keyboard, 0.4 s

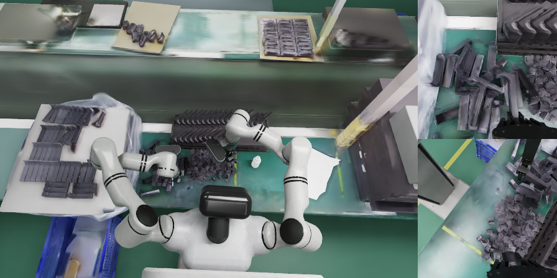R 80 1068 457, -9 100 1, -55 -6 83, 20. L -141 1150 404, -1 97 26, 100 1 3, 13. Camera 1233, 1 89 46, 100 -1 0

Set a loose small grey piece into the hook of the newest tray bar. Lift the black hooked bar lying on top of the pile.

R> d28 r5 w51 i2 e16 x20 L> x13
